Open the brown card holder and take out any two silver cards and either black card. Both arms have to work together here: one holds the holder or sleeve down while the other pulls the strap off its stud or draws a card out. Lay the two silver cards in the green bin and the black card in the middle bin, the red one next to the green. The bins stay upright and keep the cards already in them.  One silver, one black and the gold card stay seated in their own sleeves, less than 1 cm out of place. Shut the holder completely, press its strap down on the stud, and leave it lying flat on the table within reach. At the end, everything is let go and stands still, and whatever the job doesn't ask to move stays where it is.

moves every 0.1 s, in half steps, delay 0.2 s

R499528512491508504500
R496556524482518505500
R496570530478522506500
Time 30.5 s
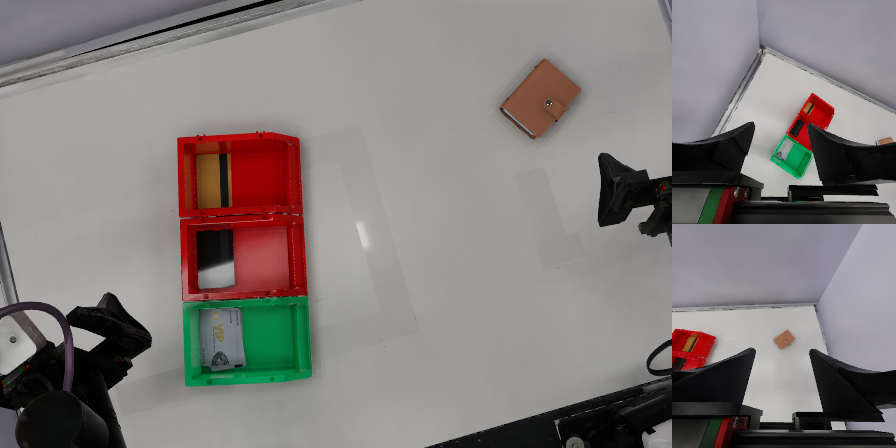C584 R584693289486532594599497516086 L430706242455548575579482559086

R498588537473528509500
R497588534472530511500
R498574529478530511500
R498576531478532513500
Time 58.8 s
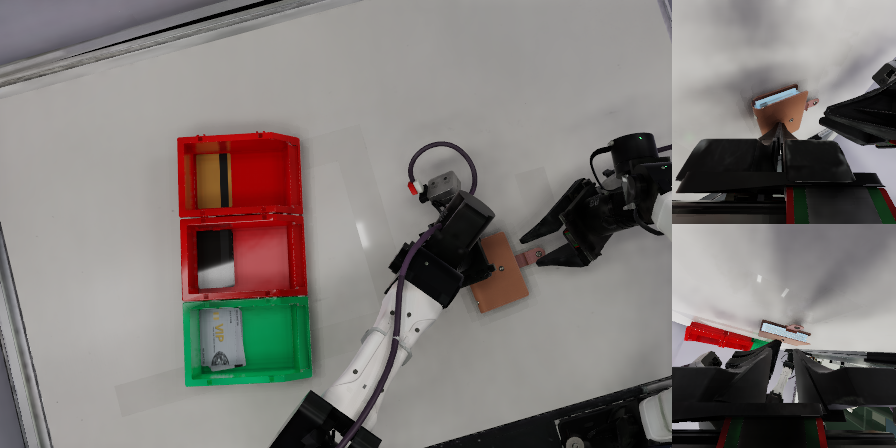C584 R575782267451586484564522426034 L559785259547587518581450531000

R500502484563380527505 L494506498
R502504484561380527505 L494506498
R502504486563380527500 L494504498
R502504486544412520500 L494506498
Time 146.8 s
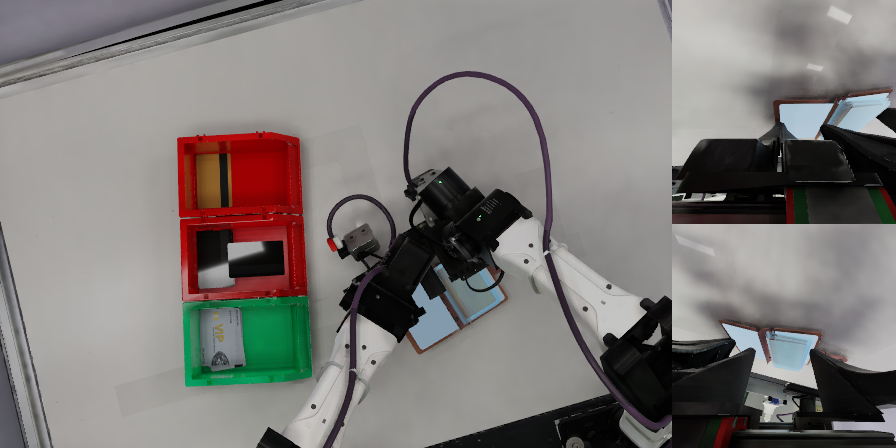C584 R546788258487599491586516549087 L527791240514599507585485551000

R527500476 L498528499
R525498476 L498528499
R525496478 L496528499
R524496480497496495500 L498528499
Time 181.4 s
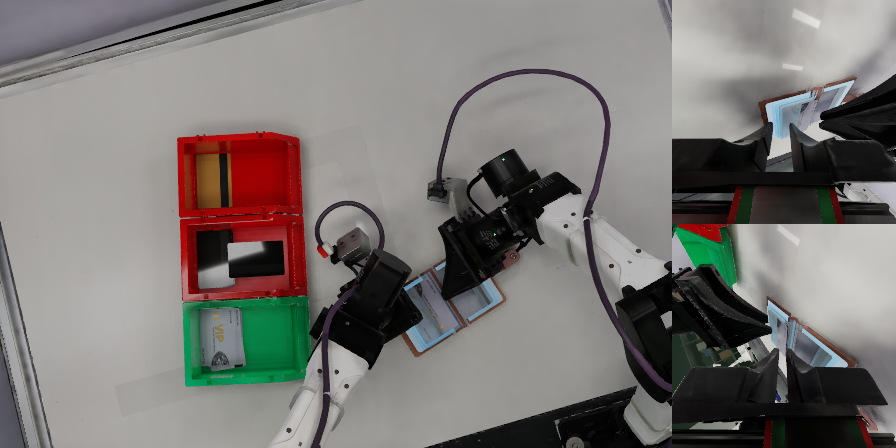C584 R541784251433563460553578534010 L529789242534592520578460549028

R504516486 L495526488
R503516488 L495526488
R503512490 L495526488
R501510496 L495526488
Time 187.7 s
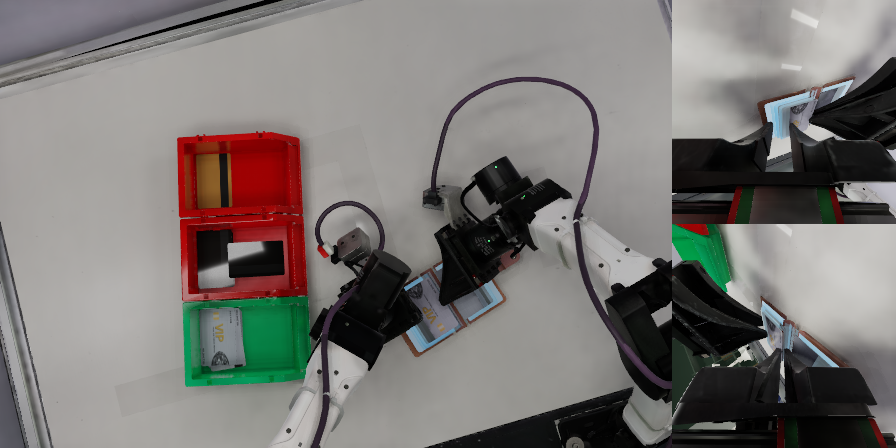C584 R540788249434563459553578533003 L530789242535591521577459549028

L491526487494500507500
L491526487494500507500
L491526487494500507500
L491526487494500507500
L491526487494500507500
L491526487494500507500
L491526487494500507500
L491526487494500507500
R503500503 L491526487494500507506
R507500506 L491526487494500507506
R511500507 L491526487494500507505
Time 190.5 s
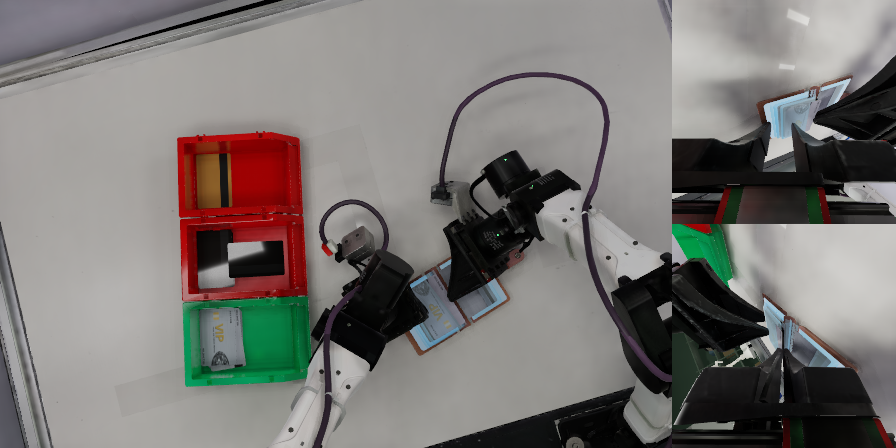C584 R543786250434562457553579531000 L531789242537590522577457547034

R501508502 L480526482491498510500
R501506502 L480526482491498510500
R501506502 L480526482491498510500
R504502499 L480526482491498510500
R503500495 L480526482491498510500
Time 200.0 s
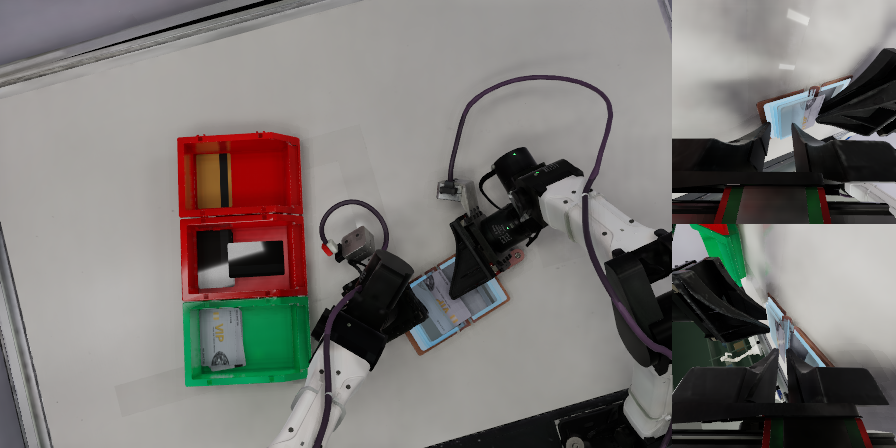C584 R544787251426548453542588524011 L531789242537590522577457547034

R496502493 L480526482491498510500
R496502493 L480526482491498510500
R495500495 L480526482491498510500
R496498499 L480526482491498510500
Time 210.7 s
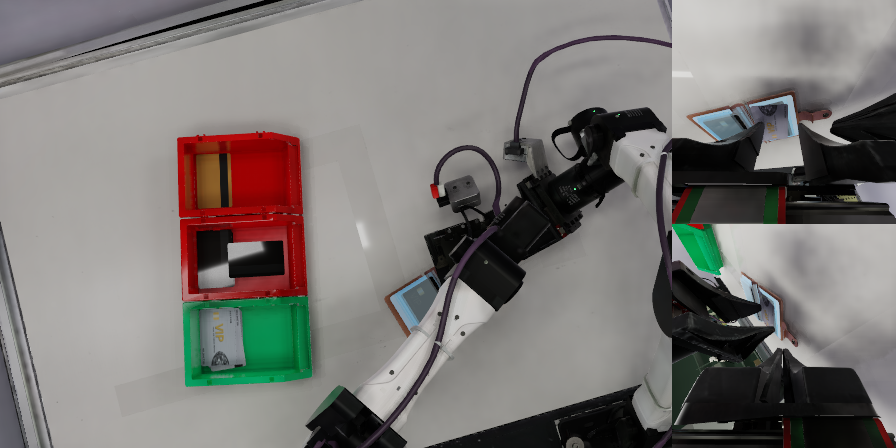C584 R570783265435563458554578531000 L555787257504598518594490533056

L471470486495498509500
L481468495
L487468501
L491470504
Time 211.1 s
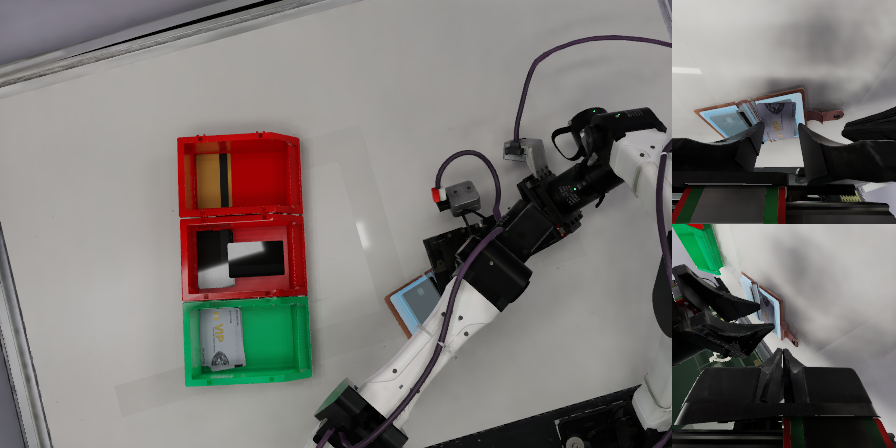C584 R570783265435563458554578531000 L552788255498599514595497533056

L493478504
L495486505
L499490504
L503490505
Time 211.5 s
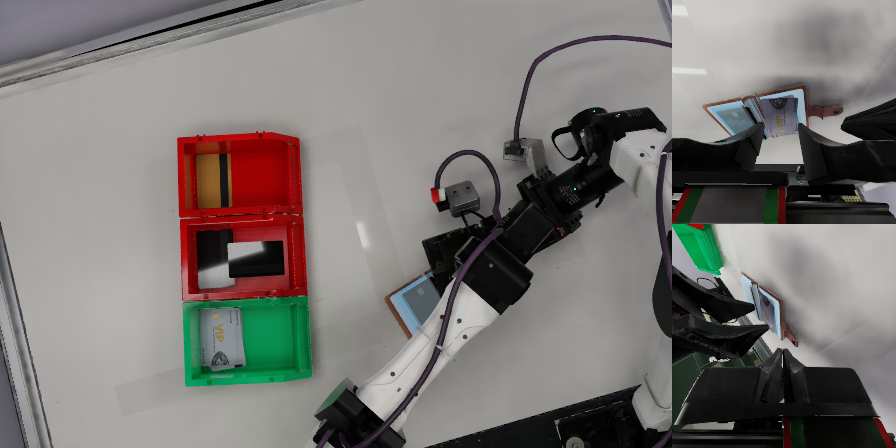C584 R570783265435563458554578531000 L551785254497599515595498533056

L503490505
L503492505
L501496502
L501496502
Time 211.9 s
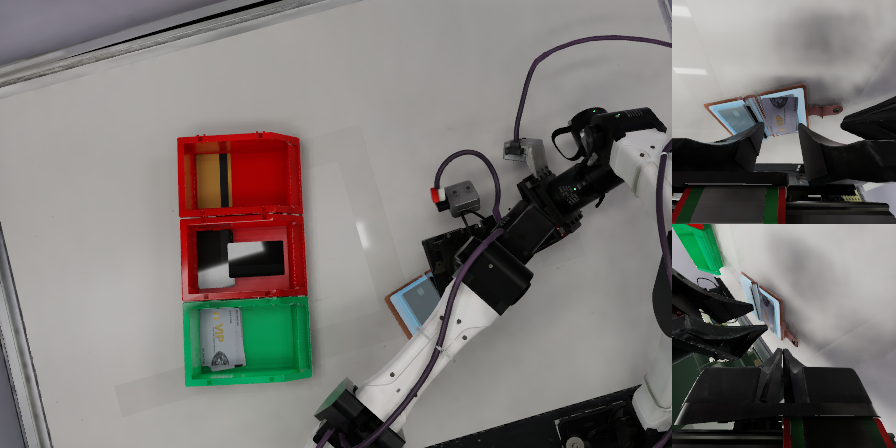C584 R570783265435563458554578531000 L551785254497599515594498533056

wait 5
L500502500500498500506
L500508500500498500506
L501510502500498500507
L499514502
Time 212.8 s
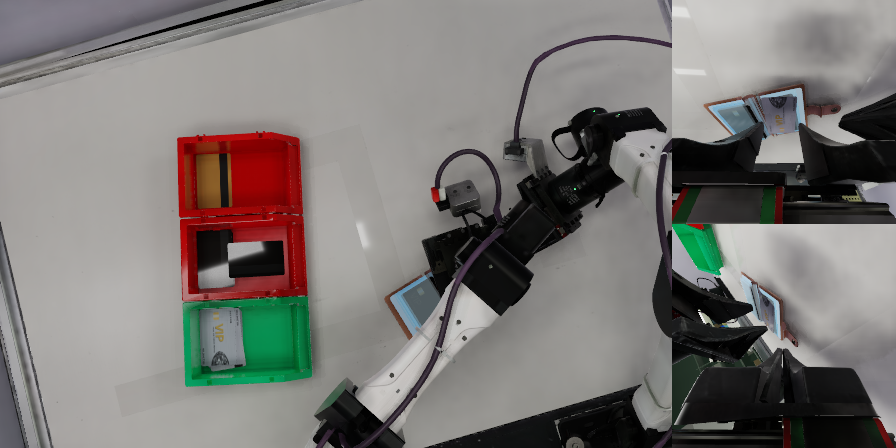C584 R570783265435563458554578531000 L551784255498599516594497533059

L500520500
L498524499
L501520502
L508504508506498493500
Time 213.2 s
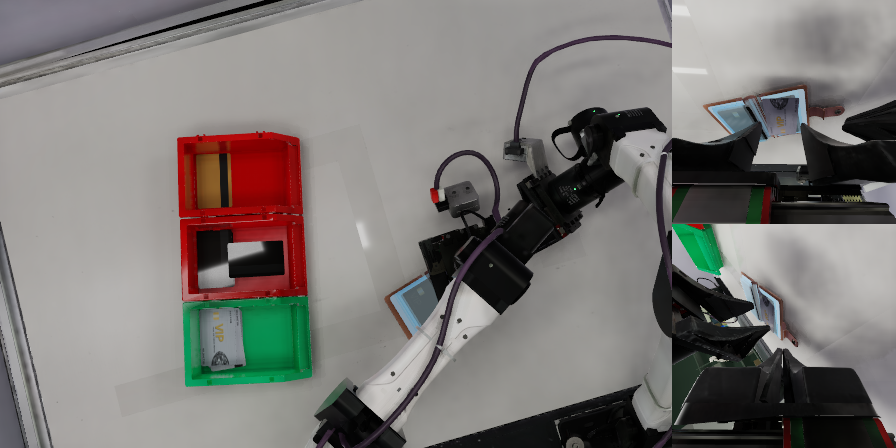C584 R570783265435563458554578531000 L551787254496599513594500533064

L509502511506498493500
L509502511505498495500
L509500511505498495500
L506500508
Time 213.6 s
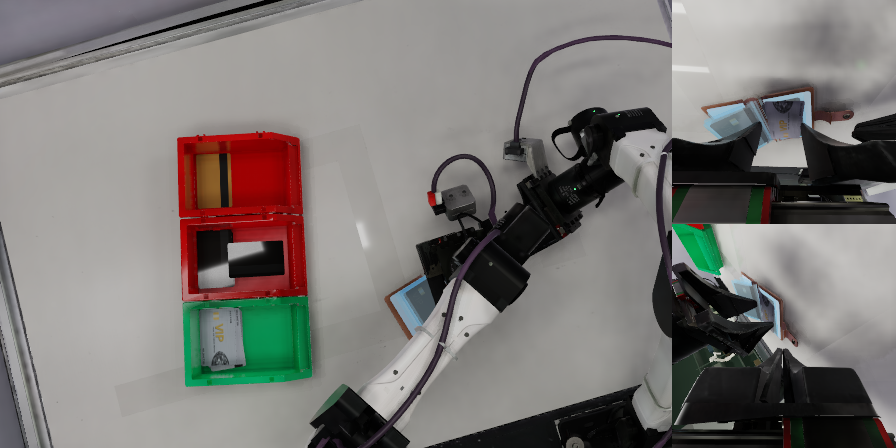C584 R570783265435563458554578531000 L550788253495599513594500533064

L504500507
L503500505
hold
hold
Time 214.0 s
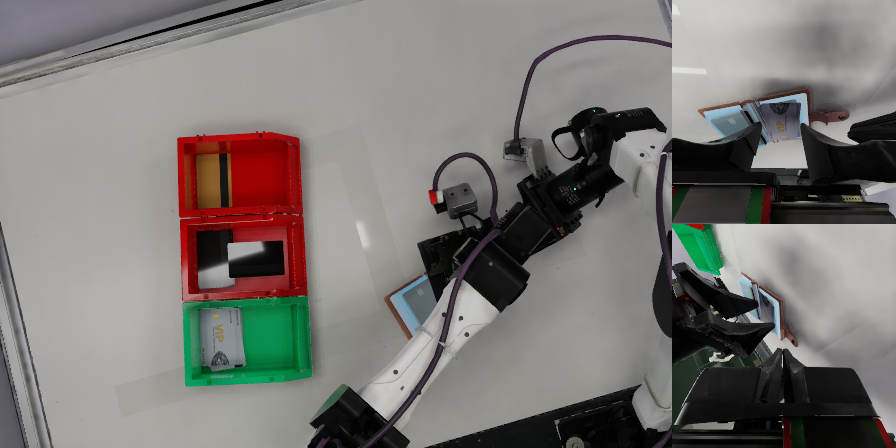C584 R570783265434563458554578531000 L551789254497599514594498533064

hold
hold
hold
hold
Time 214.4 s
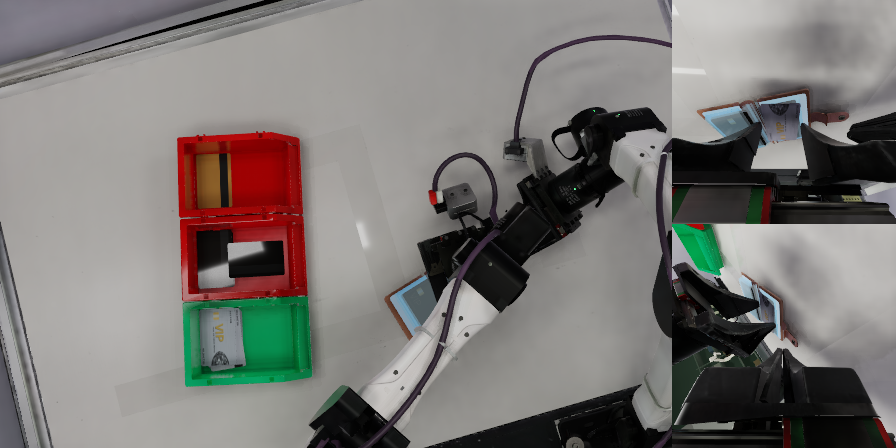C584 R570783265434563458554578531000 L551789254497599515594498533064

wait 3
L500502500
L500506500499500502500
L502510501499500504495
L501514502499500504495
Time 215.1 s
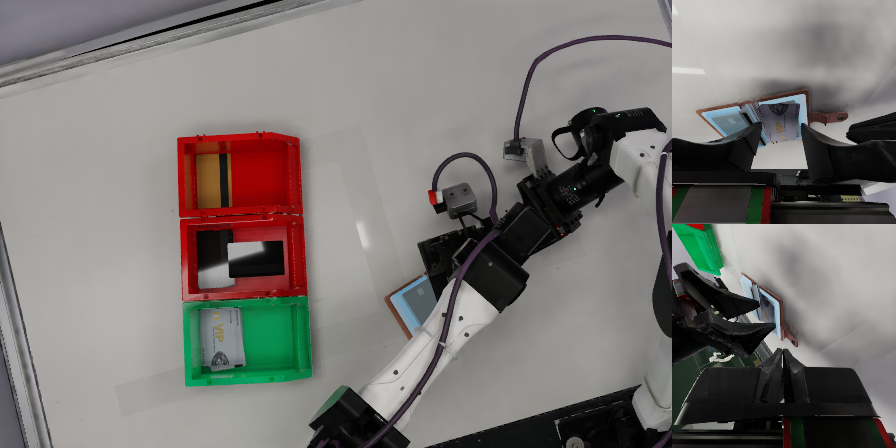C584 R570783265434562458554578531000 L551789254497599515594498533064

L502518501
L494538490492500508500
L492546485489500509500
L491544487489502509500
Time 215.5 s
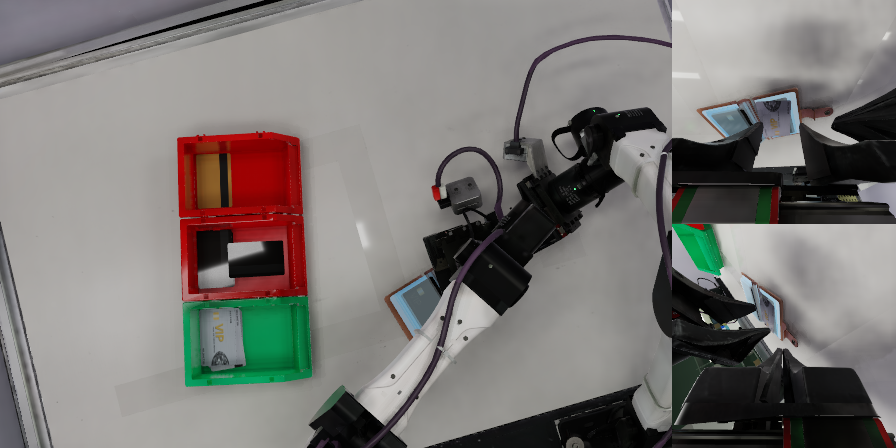C584 R570783265434562458554578531000 L553785257500598519594493534060

L491542487492502508500
L493538488492502508500
L491538487492502508500
L496524493495502505500
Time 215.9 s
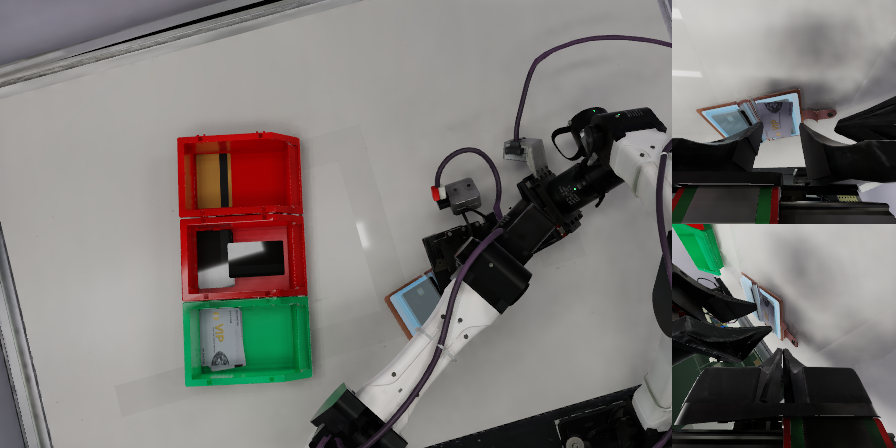C584 R570783265434562458554578531000 L552787256498598517594496534060

L499514496
L499514496
L499512496
L499512496
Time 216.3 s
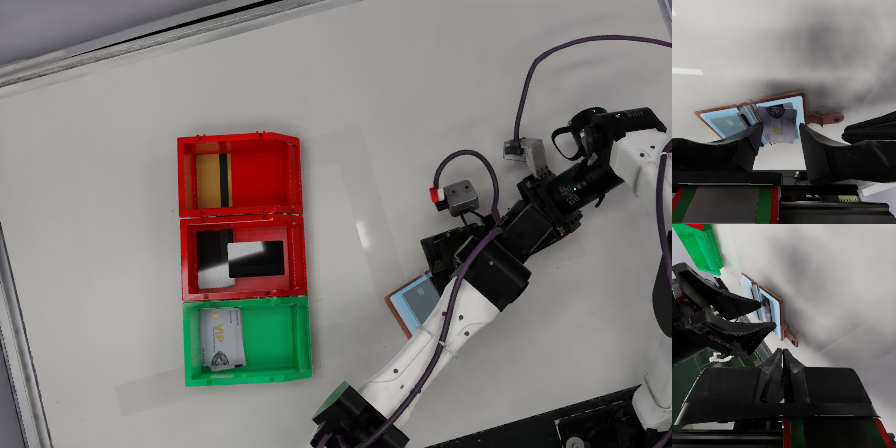C584 R570783265434562458554578531000 L552789255497599516594497534060

L499512496
L499512498
L499510498
L499510498
L497510495
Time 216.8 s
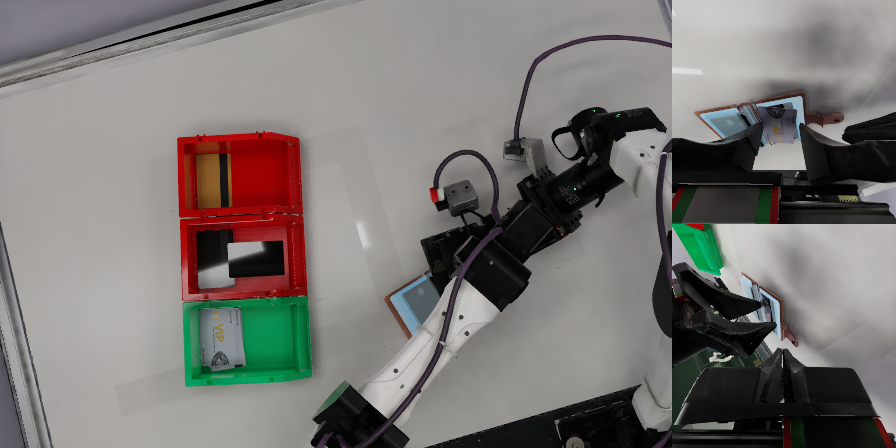C584 R570783265434562458554578531000 L552789255497599516594498534060

L497508497
L497510497
L495508495
L497508495
L497508495
L495508495
L497508497
L497508497498500501495
L497508495498500501495
L497508495499500502494
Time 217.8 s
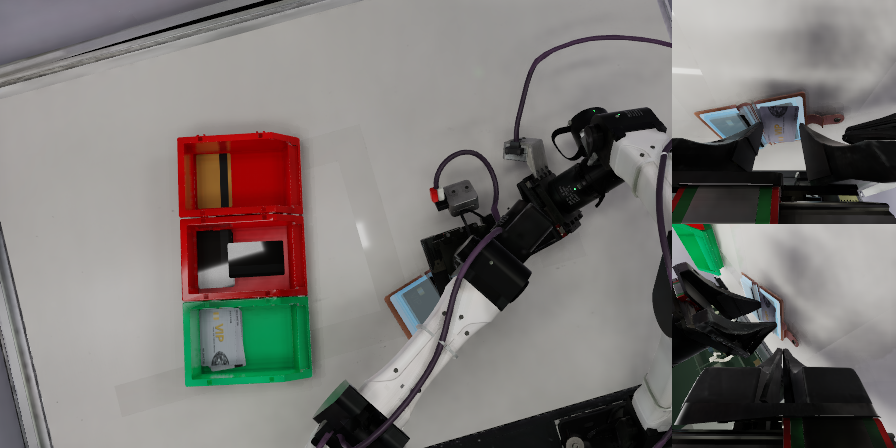C584 R570783265434562458554578531000 L552789255497599516594498534059

L495508495497500503494
L495510495497500503494
L496508499498500501494
L495508497498500501495
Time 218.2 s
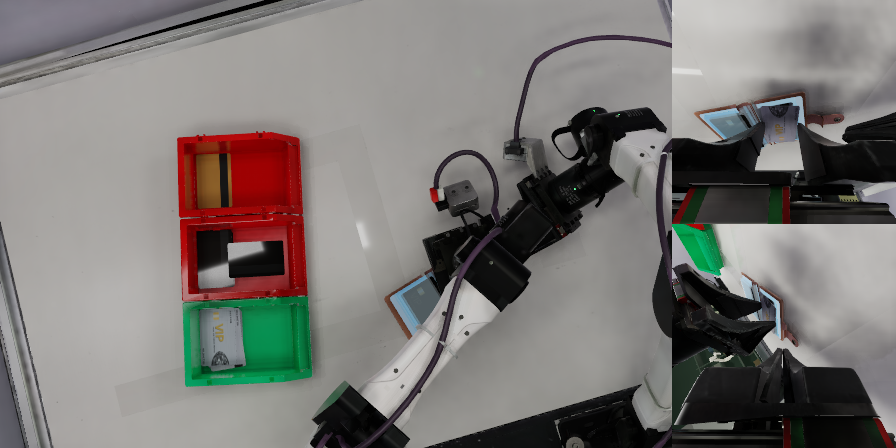C584 R570783265434562458554578531000 L552789255497599516594497534054

L495508497498500501495
L497510495498500501507
L497508495
L497508495
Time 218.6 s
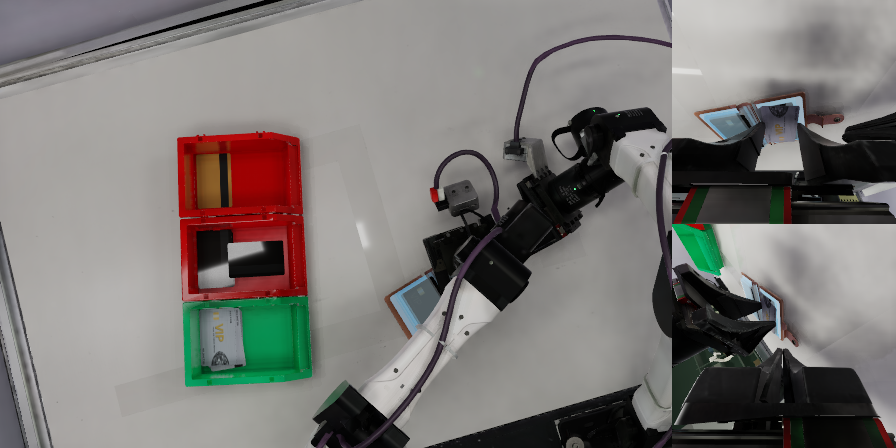C584 R570783265434562458554578531000 L552789255497599516594497534053

L497508495
L498508493
L497508495
L497508495
L495510495
L497508495
L497508495
L497508495
L497508495
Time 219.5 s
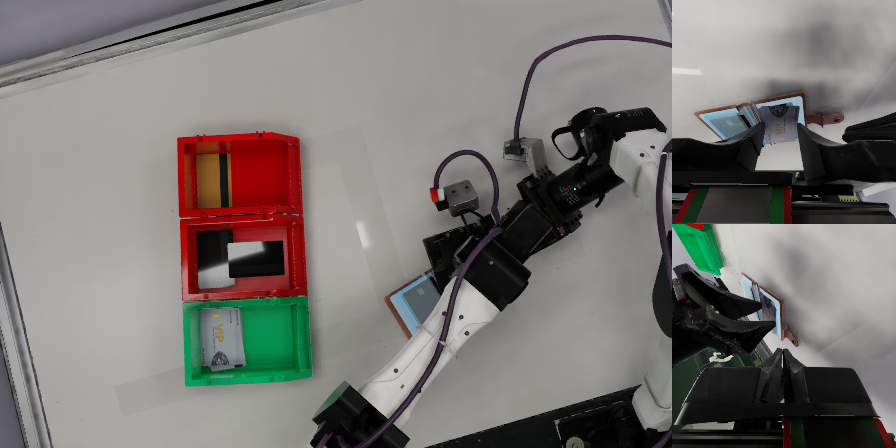C584 R570783265434562458554578531000 L552789255497599516594497534053

L497508495
L497496495
L497482497498500499500
L495470497502502494500
L493460496503502488500
L491446494504502485500
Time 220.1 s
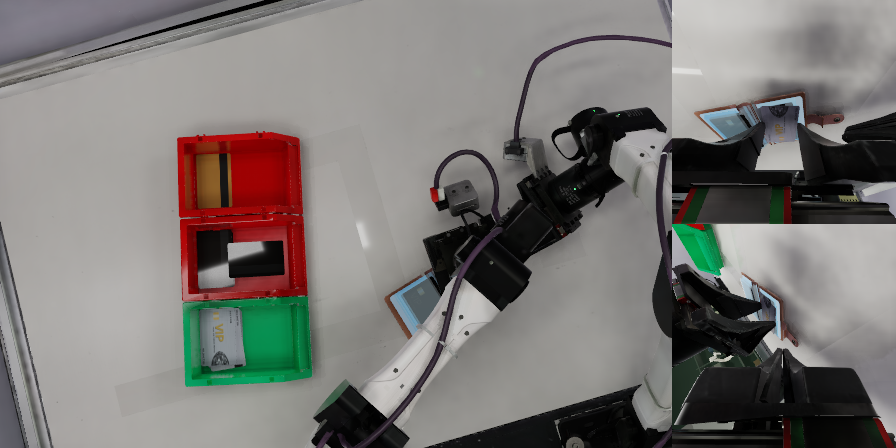C584 R570783265434562458554578531000 L552789255497599516594498534053

L496434501508504479500
L503436511510502480500
L505436512509502484500
L507436512508502486500
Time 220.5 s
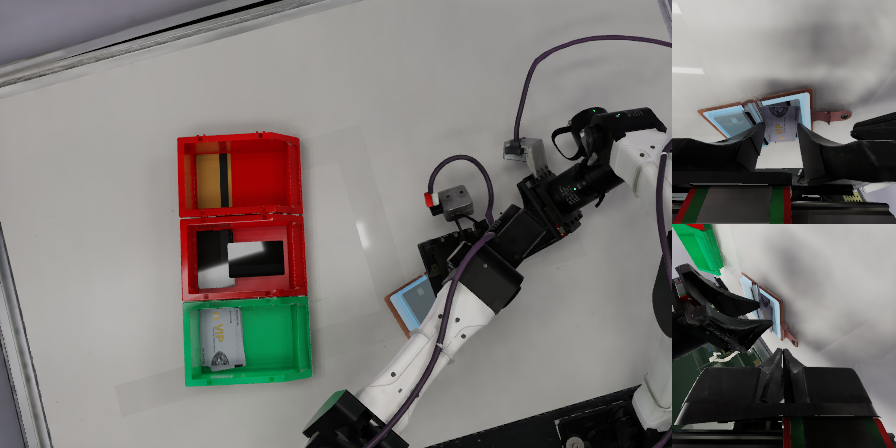C584 R570783265434562458554578531000 L550789253499599515594496533053

L507436512510500486500
L507436512510500486500
L505438512508500488500
L505438512508500488500
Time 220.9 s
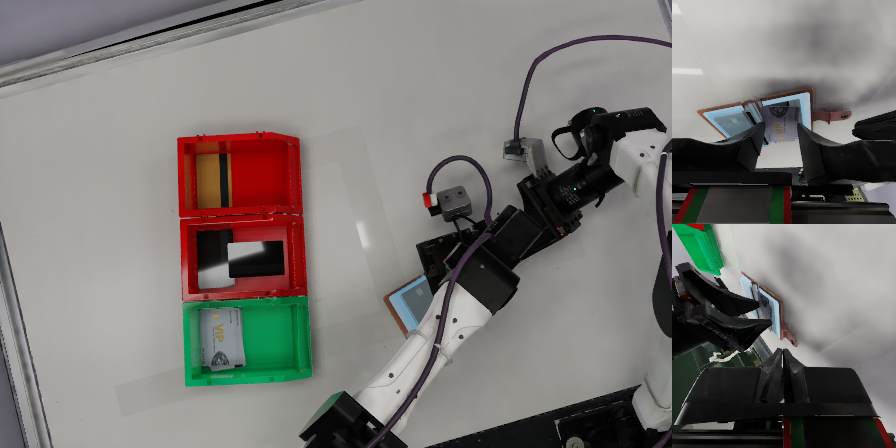C584 R570783265434562458554578531000 L550789253500599515595495532053

L506440510509500490500
L510446509509500490500
L511458505508500492500
L508482500
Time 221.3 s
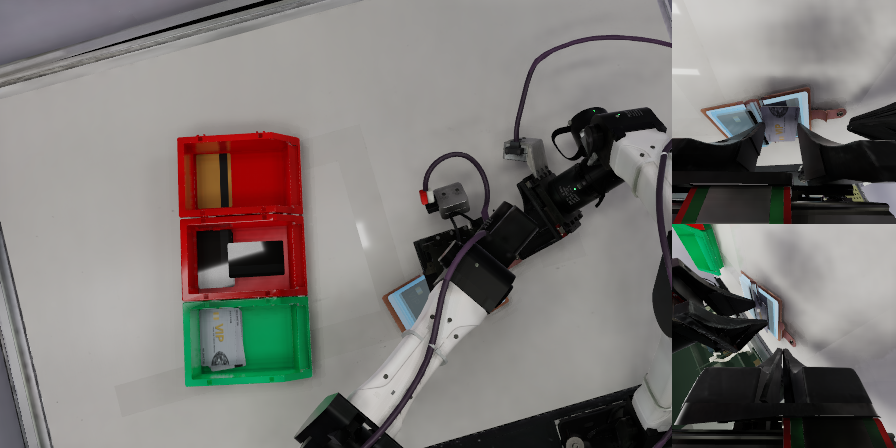C584 R570783265434562458554578531000 L549785254503599516594492532053

L504506499
L503520497
L503522497
L501522496
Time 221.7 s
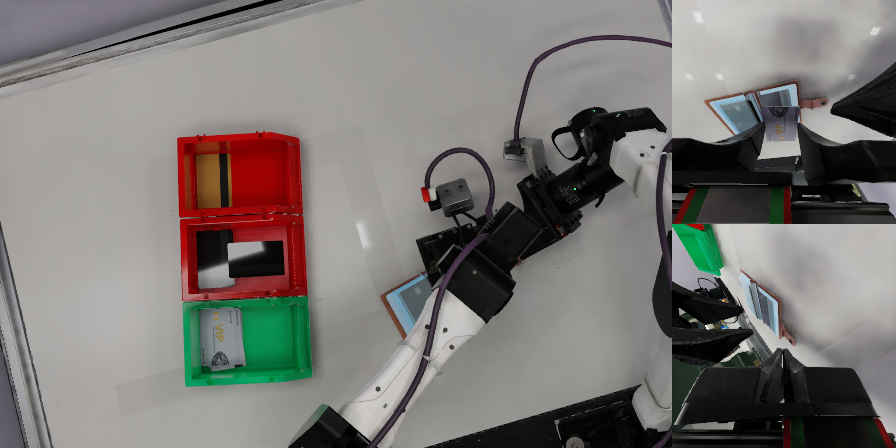C584 R570783265434562458554578531000 L550778255507598520594487532053

L501522498
L500522500
L500520500
L500520500
L500512500
hold
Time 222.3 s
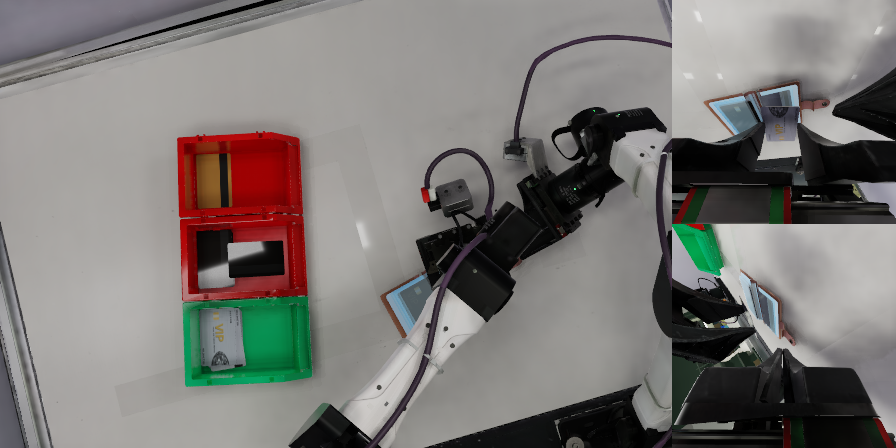C584 R570783265434562458554578531000 L550780255506598519594488532053

hold
L501496502
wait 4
L478478496502502501500
L457458490501506502500
L436436485503508503500
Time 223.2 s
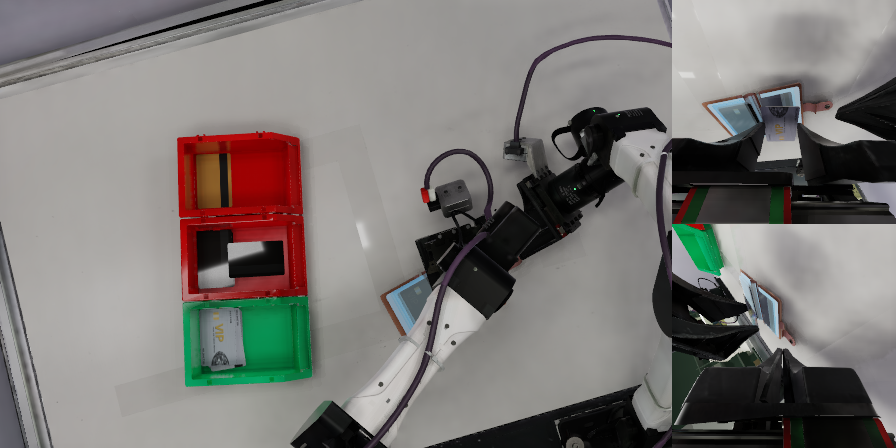C584 R570783265434562458554578531000 L550781255505598518594489532053

L450422495506508500500
L442404501511508497500
L438406498511510497500
L422418483508512502500
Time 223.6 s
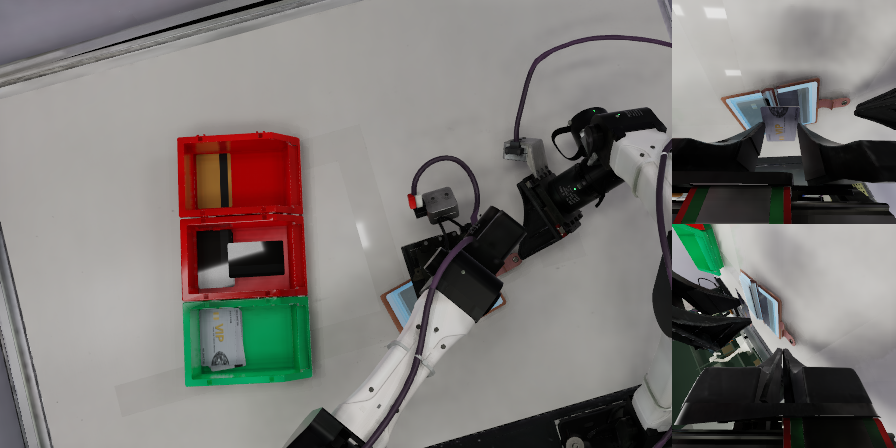C584 R570783265434562458554578531000 L544779252503599516595492531053

L439434488508510502500
L436434491508512502500
L431438487507512504500
L414438481507514506500
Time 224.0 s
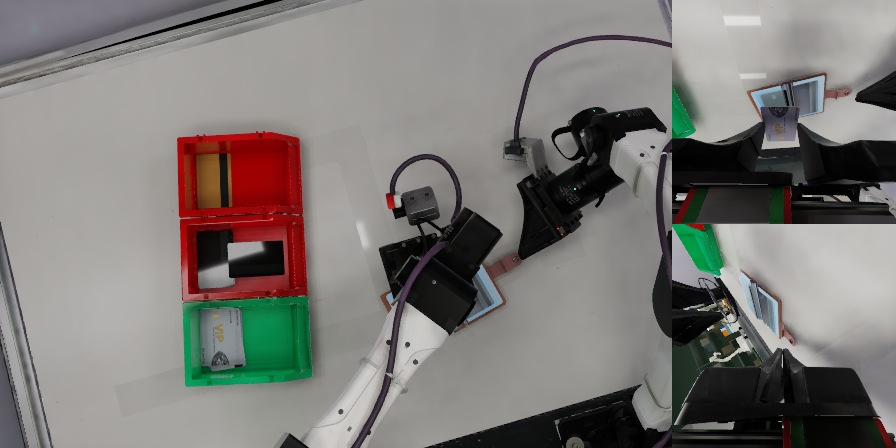C584 R570783265434562458554578531000 L535769251504598518596491528053

L429444485507510504500
R491500494506502491514 L425442486507512504500
R482502489512502480514 L421446485507512504500
R473502484516502471512 L407452475504514507500
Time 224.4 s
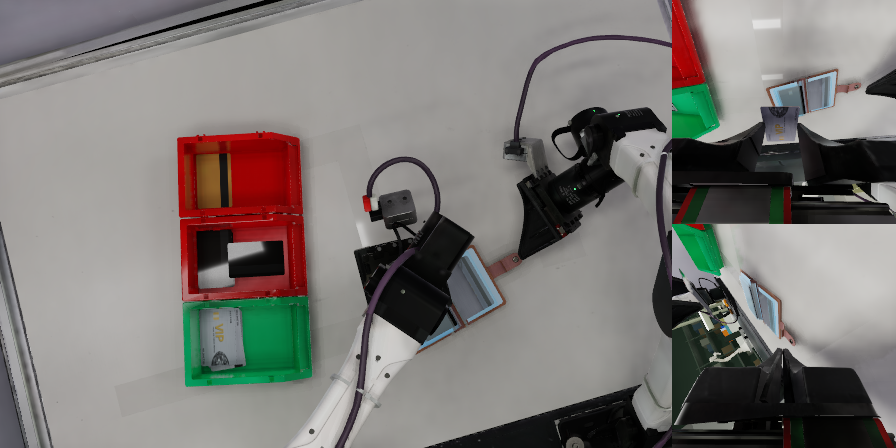C584 R570783266434563458554578531000 L526764249503598519597492524053

R479502486515500475500 L424458482505512505500
R484508491516502471514 L424458483507512504500
R488516491517504469514 L421464479507514506500
R487520486518504463510 L406470471504514507500
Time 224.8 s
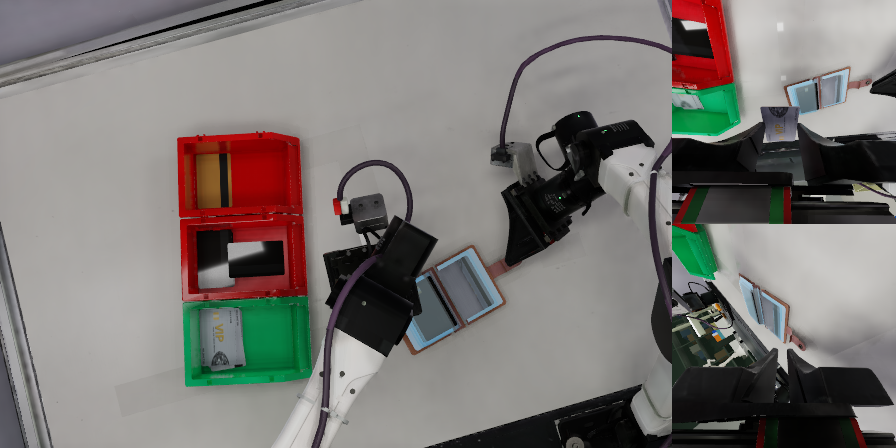C584 R565781263440570462560571536016 L515759247503598521598493521053

R491516489517502469500 L426470482507512504500
R488514492519502470514 L425474486508512502500
R489516495518506465514 L424482483508514502500
R486518490521506462510 L411490478507516504500
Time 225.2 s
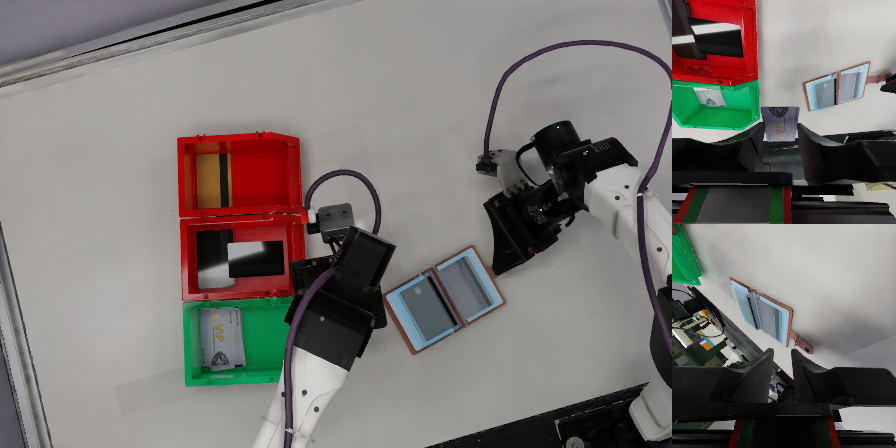C584 R561782261449579467568561540029 L503756243501598521598495518053

R489514493517504469500 L429488485507512504500
R489512493519504470514 L433490486510514503500
R493514496520506466514 L435498489510516503500
R491516494522506465510 L424508482508518502500
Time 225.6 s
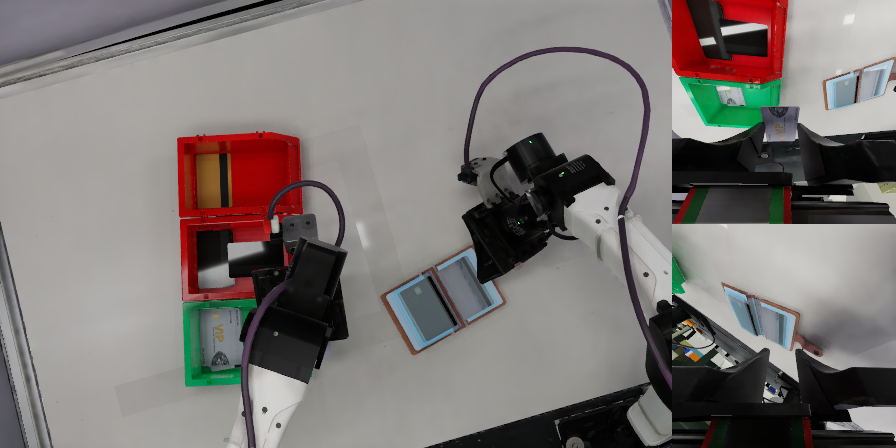C584 R558783259459587473575549544043 L491756241499598521599498515053

R493512496520506470500 L433502488508514502500
R496512499520506472514 L446500494508514500500
R501512502517508474514 L460502495508514500500
R501512502517506476510 L464506494506514500500
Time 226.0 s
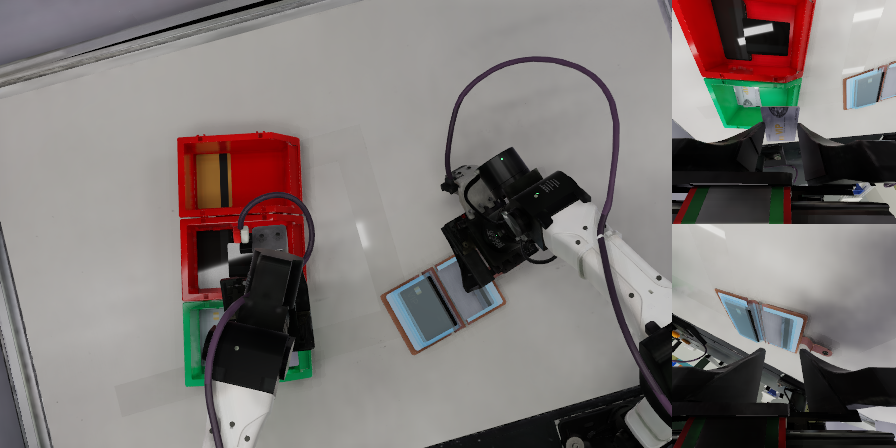C584 R554784257470593479581536547056 L480758238497597522599500512053

R499510502516504479500 L465506493506512500500
R501508504515504481500 L472500497509510498500
R502506509514504485500 L478498496509510498500
R501504511514504487500 L482496499507508498500
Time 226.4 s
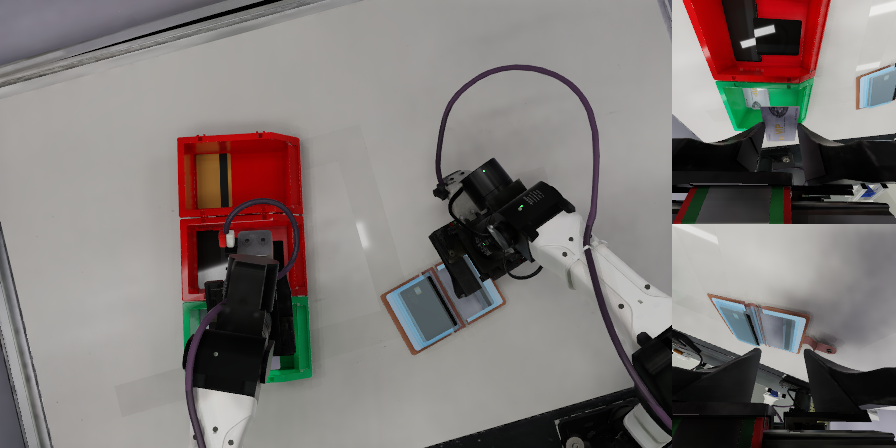C584 R554785256479596483584526547068 L474761236497597523600501508053

R501504511514502487500 L484496500507508498500
R499502510513502489500 L482498497506508500500
R497502512513500489500 L483500495504508499500
R499500512513502491500 L486496496504506499500
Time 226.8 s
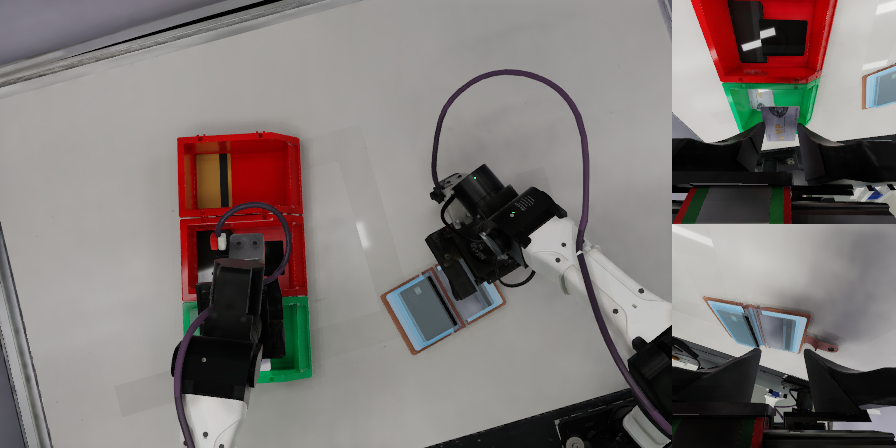C584 R553785255483598485586522546068 L471761236498597524600501506053

R500500515512502493500 L492492500505506497500
R502500515512502495500 L496492499505504497500
R502500517512500495500 L501492498505504497500
R502500515512500495500 L501492498505504497500
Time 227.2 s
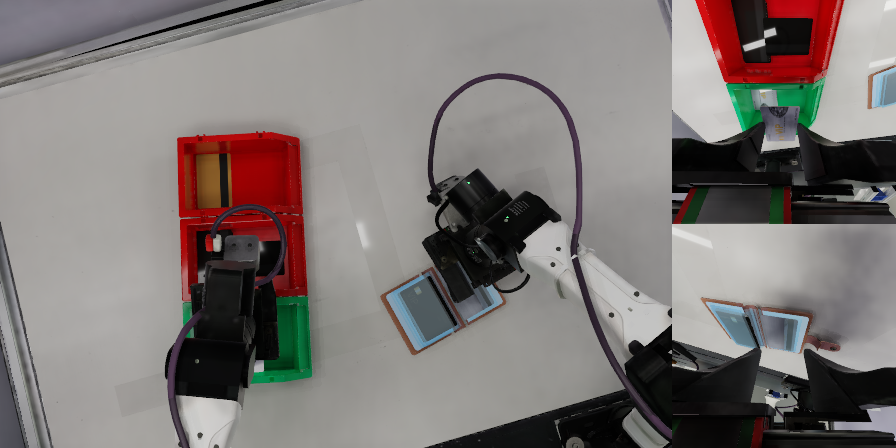C584 R553785254485598486586520546068 L469762236498597524600501505053

R500498515509500496500 L501492498505504497500
R497498512507500498500 L500492500
R497496510 L498494499
R496496507
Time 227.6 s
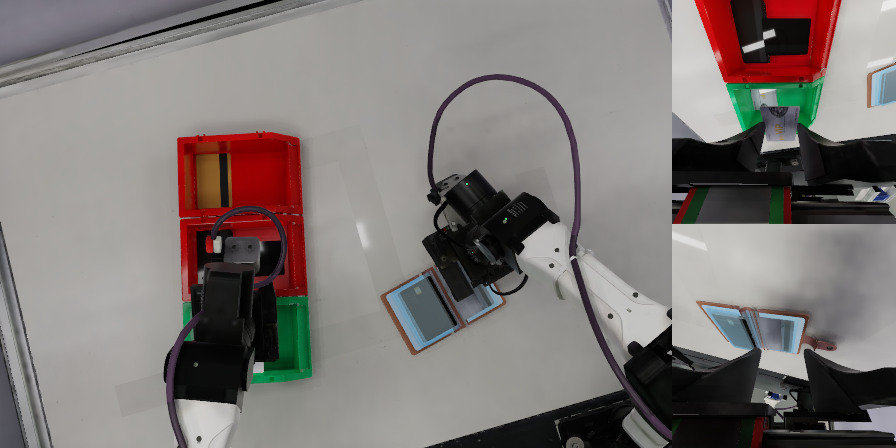C584 R554786256488599489587516547068 L469761236499597525600500504053

R497498503
hold
hold
hold
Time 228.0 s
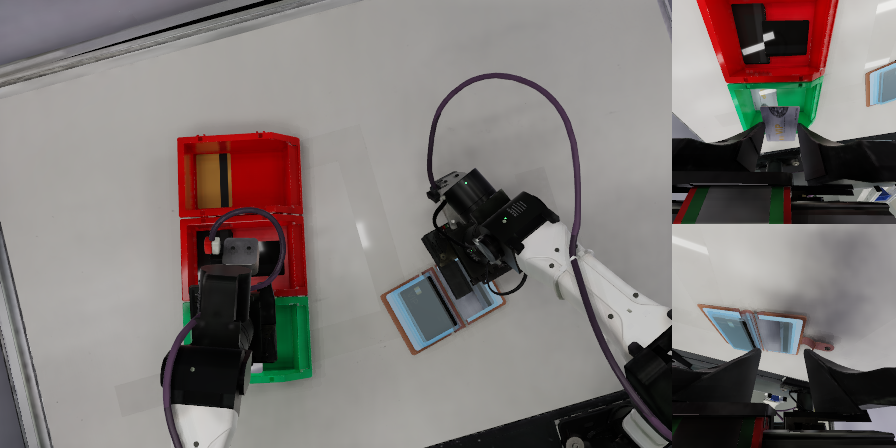C584 R553786257488599491587515547068 L469761236500596526600500503053

L507510506514496502500
L511518511529496502500
L513534512526496503500
L513536522522496502500
L512544532516496502500
L507556527510494503500
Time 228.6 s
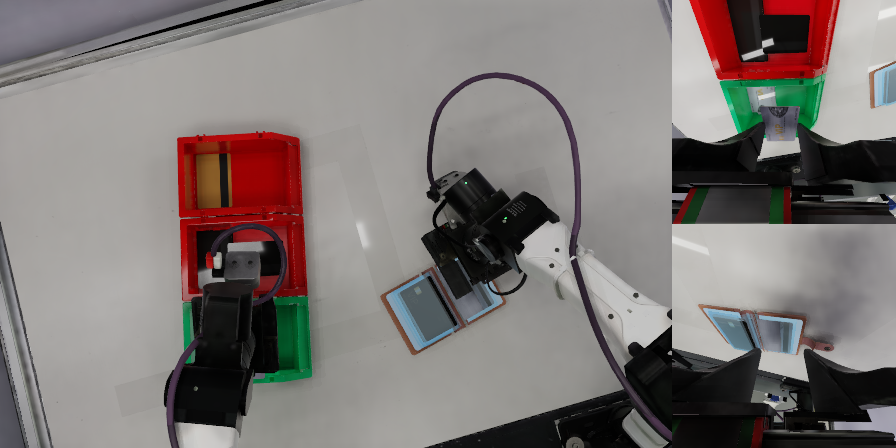C584 R553785257488599491587515547068 L470765233500595533600499503053

L505560520505494503500
L505560518503496503500
L505554518503496503500
L506548516505496503500
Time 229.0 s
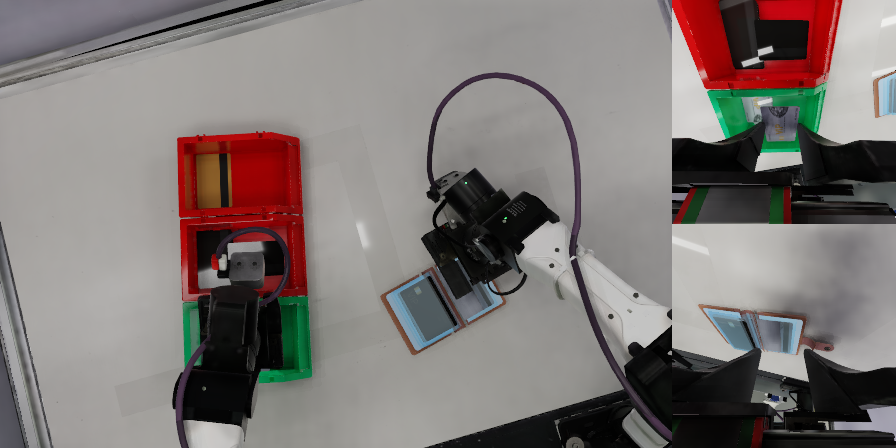C584 R553785257488599491587515547068 L471774235500593536600498503053

L506540516503496503500
L505528514503496503500
L503524513
L504524509
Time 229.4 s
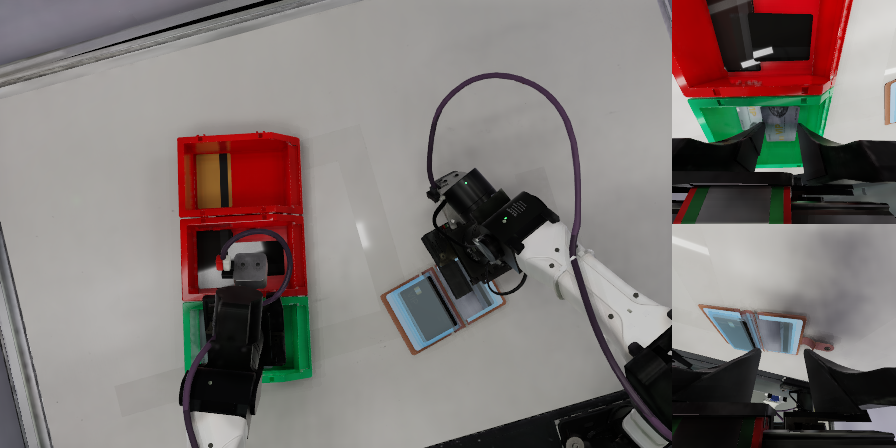C584 R553785257488599491587515547068 L471779236500593537600498503053

L502528507
L503530505
L503532505
L503526505
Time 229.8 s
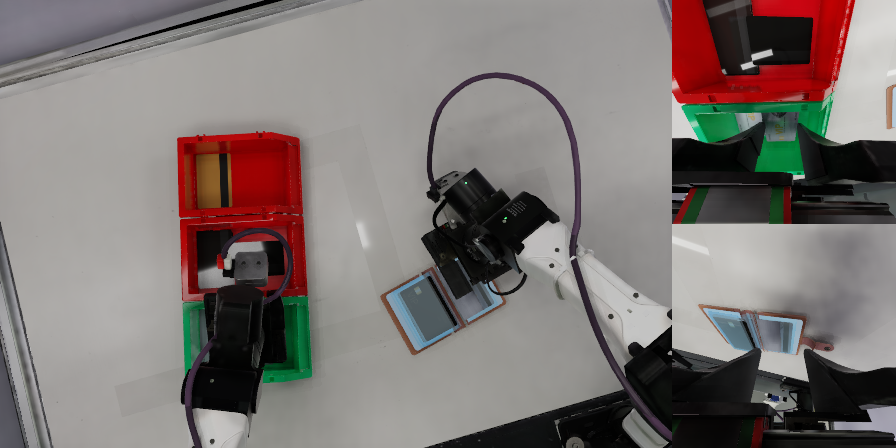C584 R553785257488599491587515547068 L471781236501592539600498503053

L503520505
L503514505
L501512502
L502512501
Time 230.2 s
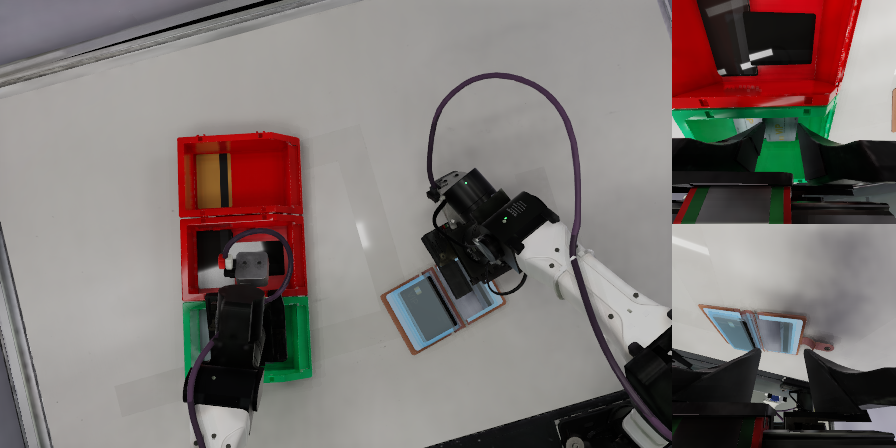C584 R553785257488599491587515547068 L471783237501592539600498504053

L502512501
L500508500
hold
hold
